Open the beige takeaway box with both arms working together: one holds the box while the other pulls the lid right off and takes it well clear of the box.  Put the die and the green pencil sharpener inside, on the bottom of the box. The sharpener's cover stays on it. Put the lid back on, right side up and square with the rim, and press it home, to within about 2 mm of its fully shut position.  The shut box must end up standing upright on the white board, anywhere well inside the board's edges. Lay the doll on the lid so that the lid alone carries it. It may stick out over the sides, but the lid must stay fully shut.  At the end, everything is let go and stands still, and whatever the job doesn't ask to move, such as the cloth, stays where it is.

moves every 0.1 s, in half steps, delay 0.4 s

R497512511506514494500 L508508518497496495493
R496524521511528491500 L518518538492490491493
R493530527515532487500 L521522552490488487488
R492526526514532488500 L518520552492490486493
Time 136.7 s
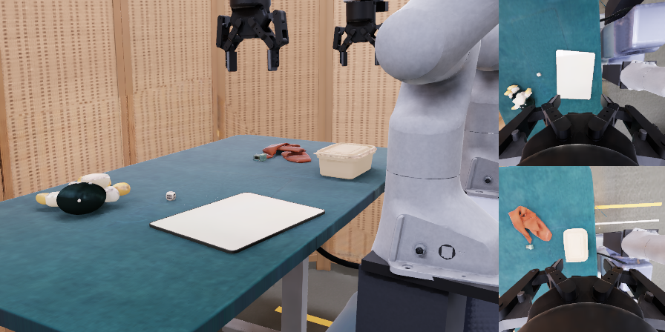C513 R576515597504600499582496442085e668426530 L503513495503600497580496440085e597426429

R493520525513530486500 L517516546492488486487
R493522525513530486500 L520518546492488486493
R495522524512532484500 L520520551491488484488
R493522520510532485500 L520520546493486483493
R495520519509532483500 L517518546493486483486
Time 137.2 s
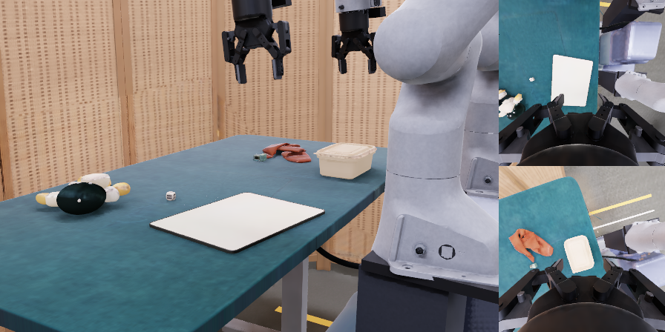C513 R575521602515599507562496421085e658423532 L508518505514599491585483450069e587421437

R494518522508532482500 L521518548493486483491
R494518522506530483500 L519518549492486482486
R493518520506530483500 L519518549492486482493
R497518518505532481500 L519518549493486481487
R494518517503532482500 L521518548493486481493
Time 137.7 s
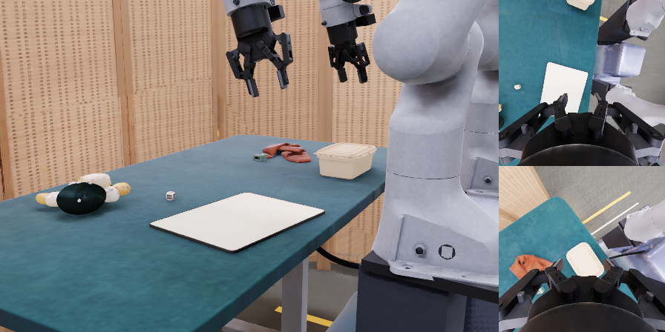C513 R574527607532594508534497406085e645420540 L514524517529595487587468462050e575419448

R493516520502532483500 L521518548493486481487
R495516519501532481500 L519520549493486481493
R494518517500530479500 L520518551496484481486
R492518518501530481500 L519518549496484481491
R494518517499532482500 L520518546498486480486
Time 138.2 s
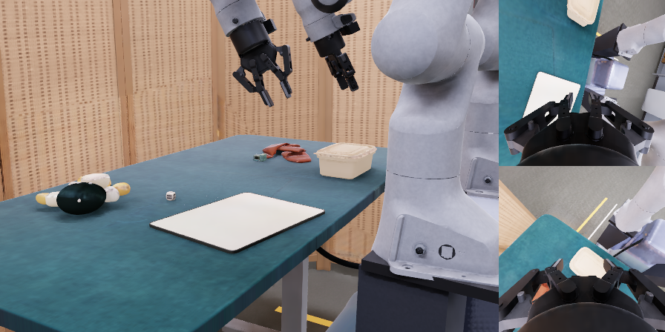C513 R573532612547588499504497400085e631420554 L519529530547587486584451477035e562420459

R496516516496532481500 L521518548497486479493
R493518516494532482500 L519520549497486479487
R493520516494532482500 L519518549498486480493
R494518513493532483500 L519518549499486482488
R492518514493532483500 L521518548501486481493
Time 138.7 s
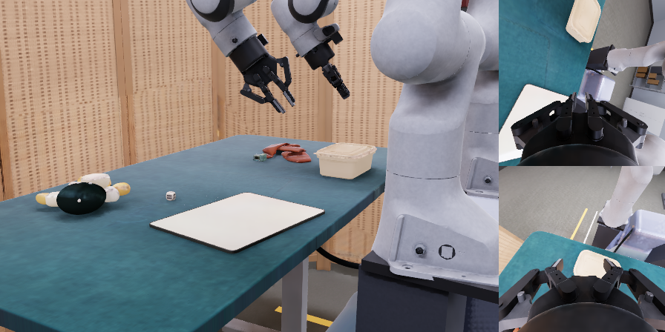C513 R572537616559579483474498403085e619424570 L525534542563577491576436490014e551424468

R490520515491532484500 L521520548500486479495
R492520514489532485500 L519522549500486479500
R494520513489532485500 L519522549501486481500
R494520513489532485500 L520522546502486483500
R491522512488532486500 L521526544503486485499
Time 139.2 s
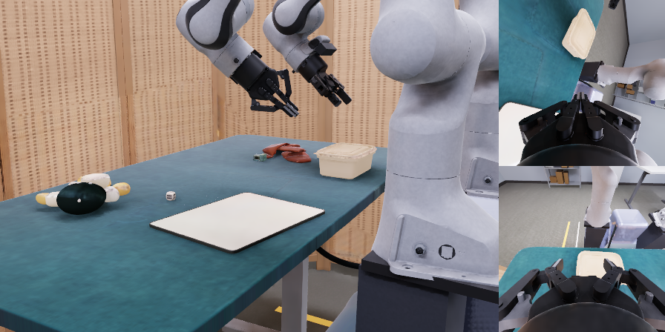C513 R571542619562569462449499414085e610432583 L530539553575566499566425499001e542429476

R491524512486532487500 L521528544503488485499
R494524513486532487500 L521530544503488485499
R493524511486532487500 L521530544503488485499
R492526509485532490500 L522534538503488485499
R492528509485534490500 L523536535504490486499
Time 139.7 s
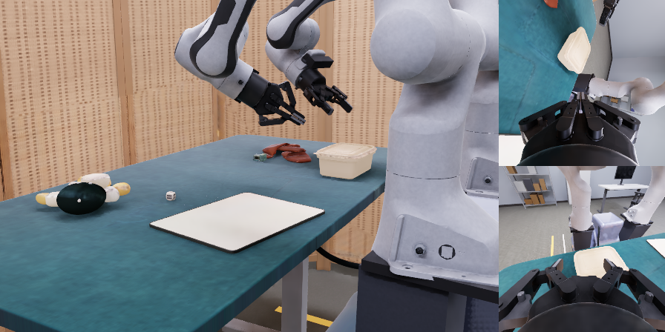C513 R570549622554554436424499435085e604445598 L536546566585551511551414507001e534436484

R494532510483534491500 L520542530503494494499
R493532508483532494500 L519542528
R495518503491518496500 L513524518
R497520499497506499500 L511522512
R495522496e478512494 L507526505
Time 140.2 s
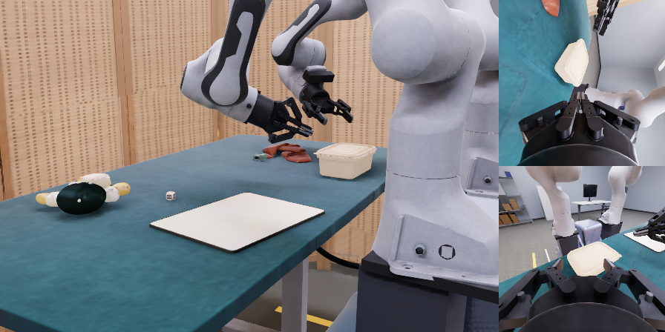C513 R569555624538541417409500459085e603456607 L541554574589541519540409509001e529443489

R498534497499502498500e477520497 L511532507
R502524499 L509520508
R500514500 L504512507
R500510500 L504512502
R502516496 L505518501
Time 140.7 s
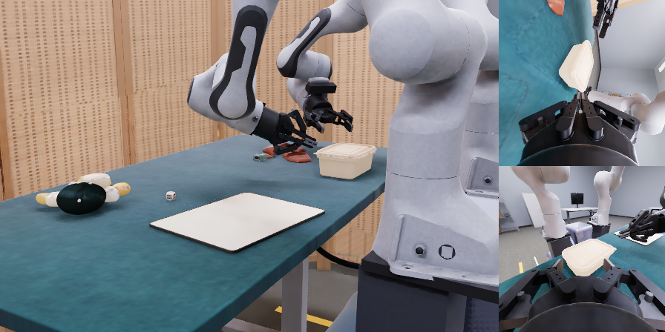C513 R568563624528535411405500470085e603463612 L545563577589541520540409509001e527448493

R501520495 L506518503
R501516497 L506514506
R501514497e485506495 L505512504
R501512497e484506493 L506512503
R501508497 L504508502
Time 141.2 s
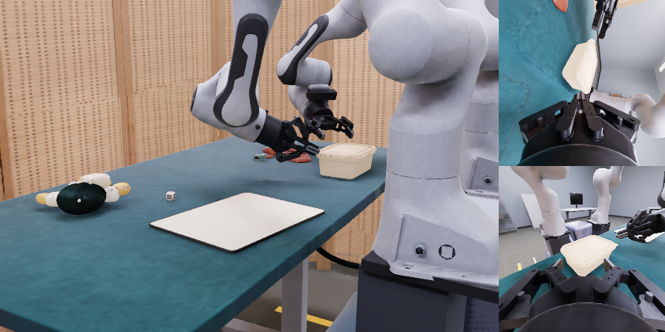C513 R568566624528535410404500470085e601465612 L546566578589541520540409509001e526450495

R499504498 L502502503
hold
hold
hold
R502512492 L510508501
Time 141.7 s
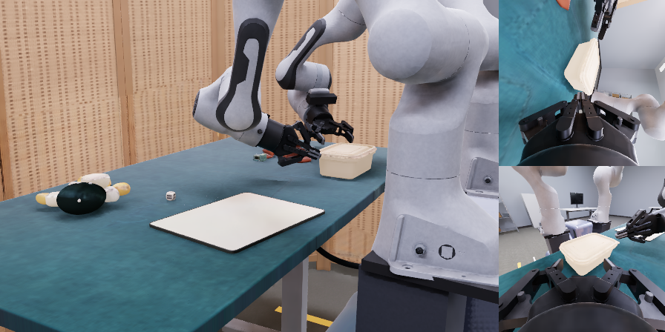C513 R568569623528535411405500470085e599467611 L547569578589541520540409509001e526451496

R505524481 L516516500
R507530473 L522522501
R506528471 L521518504
R505516476 L517512506
R506508478 L517508506
R504502484 L513504506
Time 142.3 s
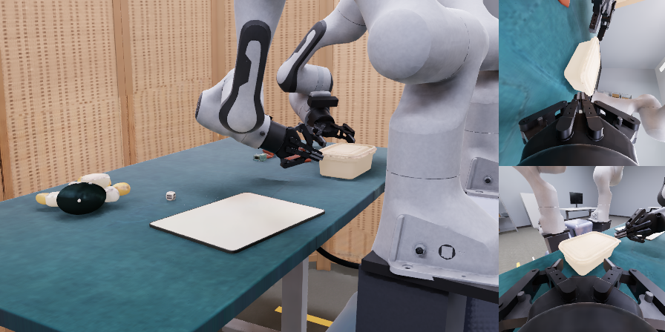C513 R569572621528534410404500470085e599466611 L549571578589541520540409509001e526452497

R504502486 L511502507
R500502493 L508500509
L506502510
L507502512
Re489500493 L509502516
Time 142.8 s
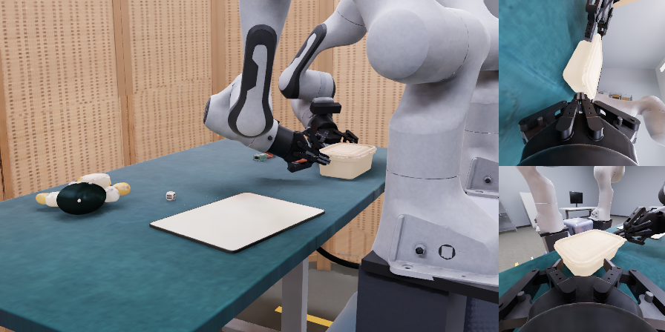C513 R571575616528534410404500470085e598465610 L553573580589541520540409509001e526453498

R497498495499500505500e492498493 L508502514
R494496494497500511500 L507502512
R492492491495500515500 L505502509
R494492490494502517500 L505502509
R494490490491500521500 L503502510
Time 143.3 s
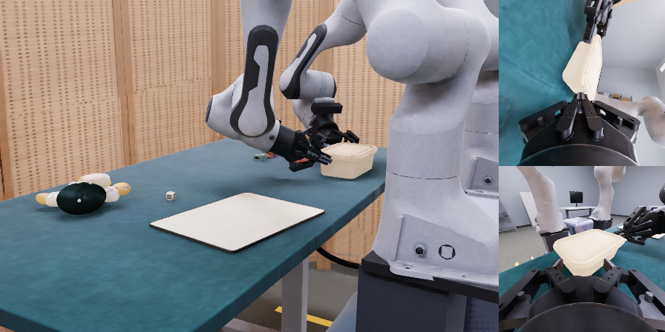C513 R571575616528535411405500470085e598464610 L554573581589541519540409509001e527453499

R494488490492498526500 L503502510
R494486490491498528500 L503502510
R494486490491498528500 L503502510
R495488491491502524500 L505500509
R493490492490504519500 L505500509
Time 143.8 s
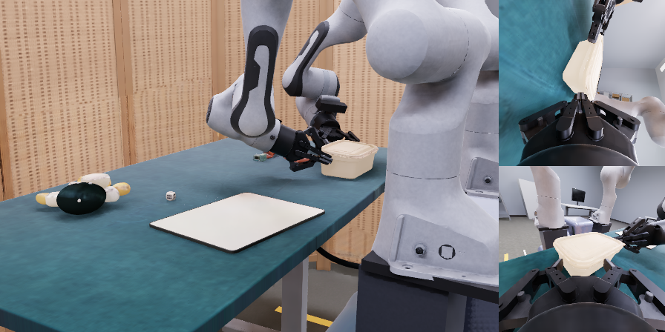C513 R571574616523535409406483469085e600463610 L555573581589541519540409509001e527453499

R494494494493504511500 L496500493504500495499
R495496496 L485500478508500493499
R496500498 L472488500510502490520
R500500500 L466478524510502490520
L478482534508504493518
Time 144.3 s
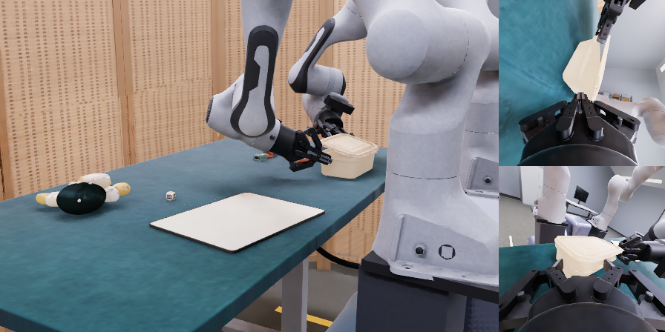C513 R571571616516533407412461471085e604461611 L555573581589541519540409508001e526454499

L486490524506502494509
L487490517506502494500
L481486520506500494500
L484490516504502495500
L492494509
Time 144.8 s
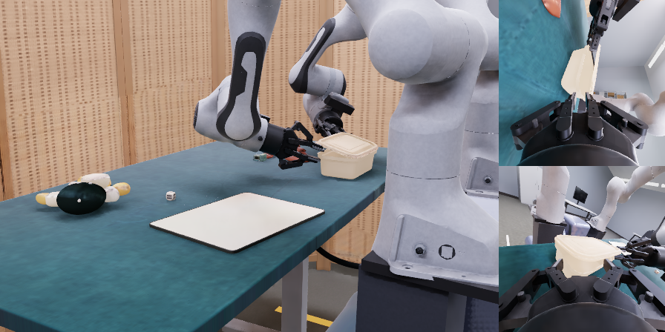C513 R571571615515533407413460472085e604461611 L549570584592532521533406501021e522458499

L497490506508502493512
L501486502511502491512
L503486498512502489510
L502486499512502489500
L503488501508502491500
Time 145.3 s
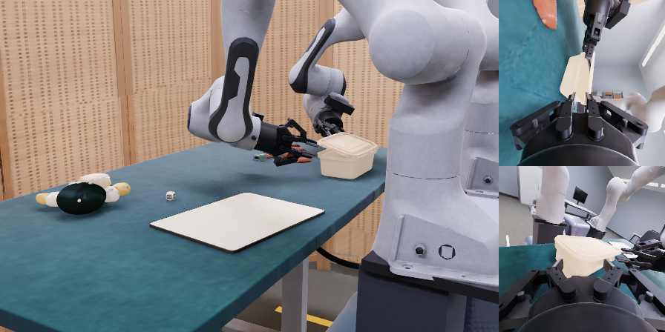C513 R571571615515532407413460472085e604461612 L546567588594527522529404496023e520461499

hold
hold
hold
hold
hold
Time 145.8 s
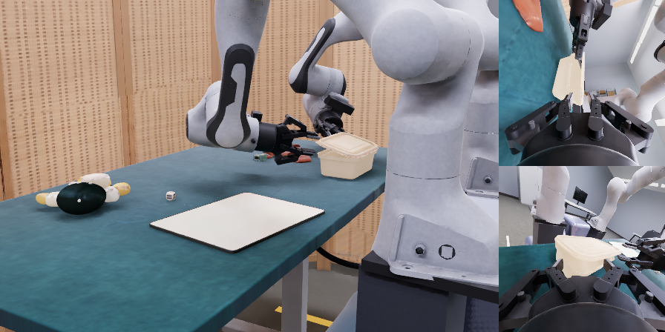C513 R571571615515532407413460472085e604461612 L546564588596518523521403487034e517464499

L512500505503506501500
L522498510503512501500
L519500512500510500500
L513502511
L509502504
L515500505
L511500507
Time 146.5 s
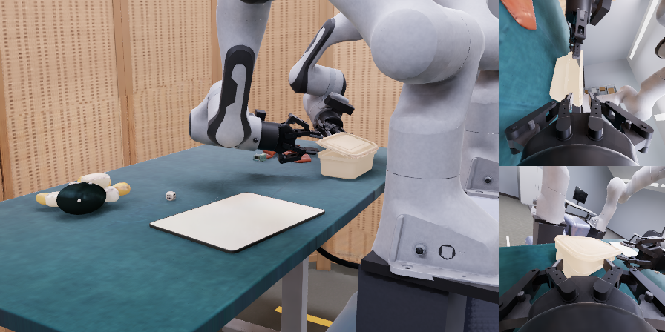C513 R571571615516532407413460472085e604461612 L550563590597518517520403485034e518465500

L510500506
L509500504
L509500504
L503500505500500500466
L499500505500500500466
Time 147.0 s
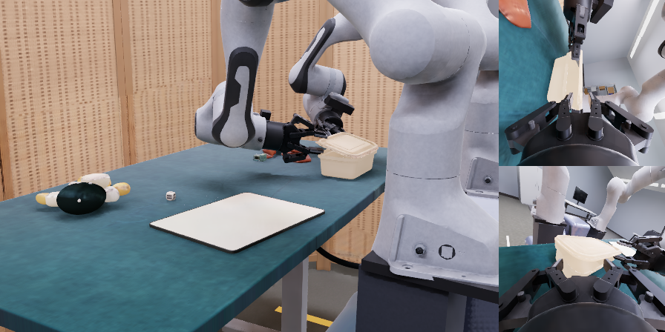C513 R571571615516532407413460472085e604461612 L552563591597517517520403485034e518466501

L496500505500500500469
L495502503500500500479
L497502499500500500488
L497502499500500500492
L499500498500500500492
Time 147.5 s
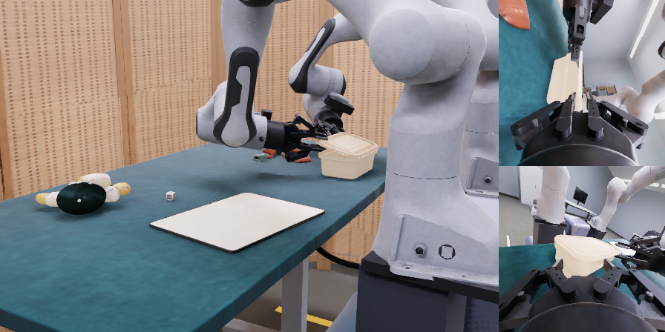C513 R571571615516532407413460472085e604461612 L553563591597517517520403484016e519466502

L499500498500500500492
R504502495507488496500 L501496497502500503492
R505504488513476495500 L502492499504500507492
R502504483517468493500 L503492498504500507492
R502502483515470494500 L503494498
R508508493511484487500 L503500498502500503492
R505510497511494480500 L500498500
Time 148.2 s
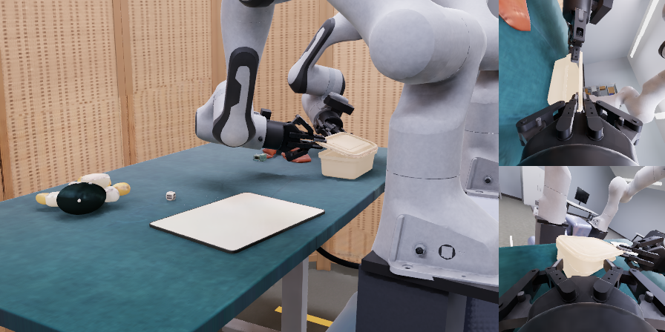C513 R572571615521534408414462466085e603461611 L552563592597518517521404483008e519466502

R503508501506498487495 L503488498504500507492
R498502501502498496495 L505484497506500510492
L499470487504500507492
R503502501 L491458477
R502496499500500500505 L481458467
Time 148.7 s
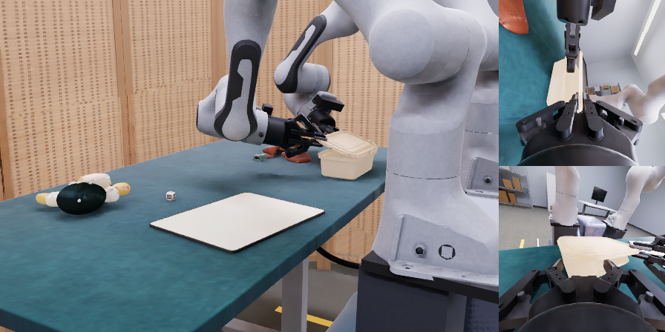C513 R572573612541540418418477448083e597459605 L552561591596522517526405480008e520461500

R502490499500498500505 L478464462
R499480505501496502500 L477474449
R496472509504492502500 L472480440
R495470512506490503500 L467480436
R499482505504494502500 L480486461
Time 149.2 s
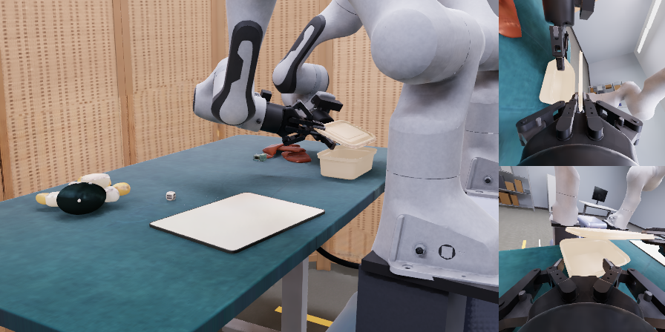C513 R572572612541540418417478448083e597459605 L550553587595525518528407479008e522454495

R500490504505490504500 L482490462
R503492505508482507500 L481496451
R499486505512476509500 L467492431
R497486499507484505500 L476492454
R504494502506486506500 L482496462
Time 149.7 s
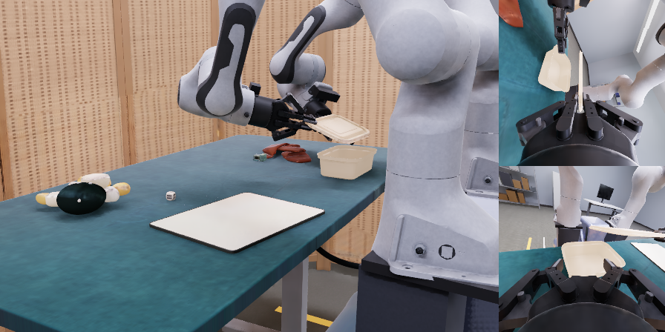C513 R571567614544544422421478443085e597455602 L543548574595525518528407479008e523447488

R505496509507484508500 L481500455
R499488505510478510500 L466498434
R497486499507486505500 L475496452
R501494502506486506500 L481498460
R504496507506482510500 L481500455
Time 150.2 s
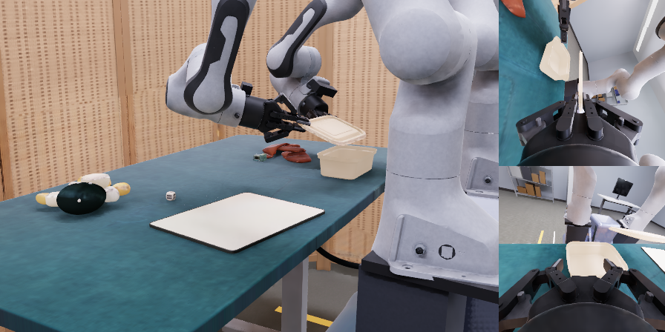C513 R571565616553552433433477430085e597450598 L537547561595525518528407479008e522444483

R499488505511478512500 L466498434
R499486498507486505500 L476496454
R500494500504486507493 L484498461
R501498506503482510493 L481500455
R498490504509478511500 L465498432
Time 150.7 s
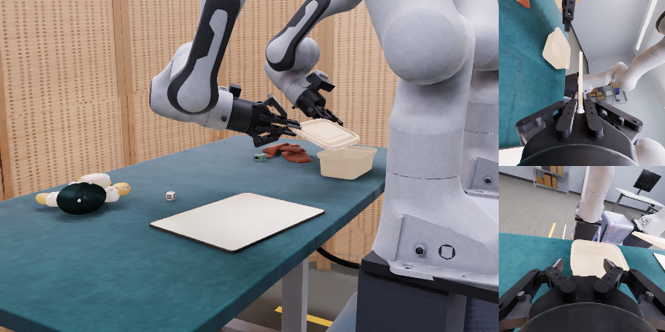C513 R570562617558561446447477418085e599445593 L529547548595525518529407479008e521442478

R499488498507486508500 L475496452
R498494501505486509495 L484496461
R500496504504482511495 L482498457
R497490502507478512500 L466498434
R501488497504486507500 L475498452
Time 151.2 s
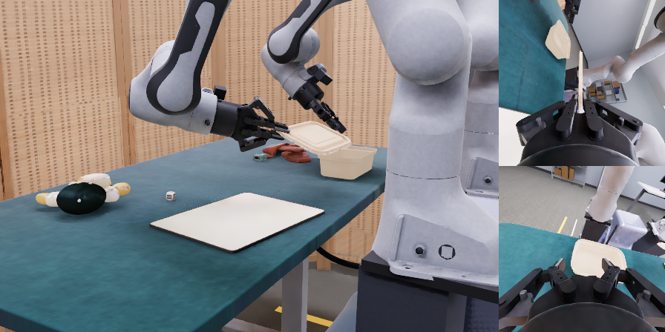C513 R569559617560569459463479410078e602439587 L521547532595525519528406479008e520441473

R500494500502488508500 L485498467
R498498504502484508500 L486498469
R496492500504480511492 L471498445
R495488496505478513492 L464496433
R497490499504478514495 L466498437
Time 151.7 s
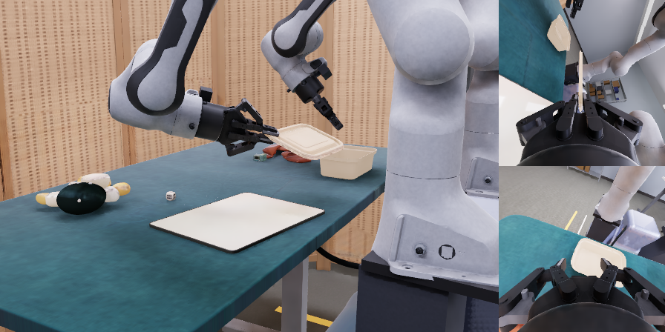C513 R568558618559575469478479405073e605434581 L516547522595525518528407479008e518440468

R502494499502486508500 L482500464
R496498498502488508495 L479500464
R495498499502482511495 L475500452
R494492494504478514495 L464498433
R499492494502486508500 L477498456
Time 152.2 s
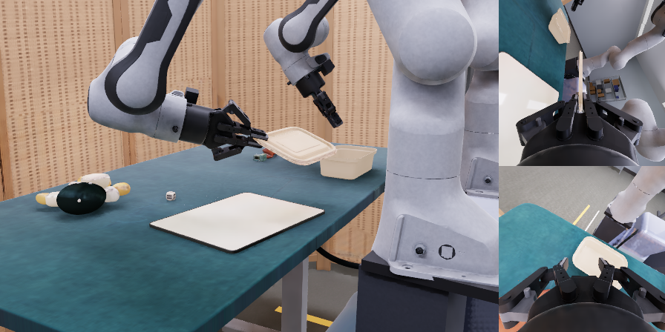C513 R567556618556581481496480402064e609430577 L509547508595525518529407479008e517440465

R497496495501486509495 L481500463
R494500497500482512495 L477500456
R493496495502478515500 L465500435
R499494494501486509500 L474498455
R498498497500488507500 L482500469
